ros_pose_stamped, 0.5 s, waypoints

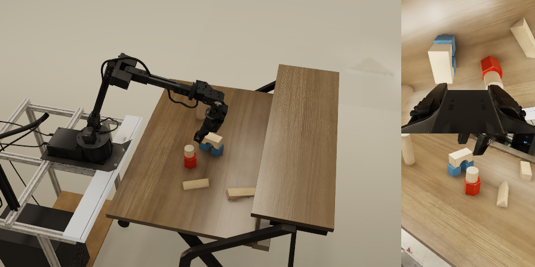R 332 54 105, -27 9 -96, -28 -96 -1, 50. Camera 548 -877 1057, -17 69 -70, 97 23 0
pose: {position: {x: 0.3317, y: 0.0544, z: 0.1053}, orientation: {x: -0.980, y: 0.139, z: 0.140, w: 0.025}}
gripper: {position: 0.0503}

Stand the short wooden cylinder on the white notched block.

pose: {position: {x: 0.2957, y: 0.0188, z: 0.1039}, orientation: {x: -0.990, y: 0.143, z: -0.002, w: 0.003}}
gripper: {position: 0.0510}
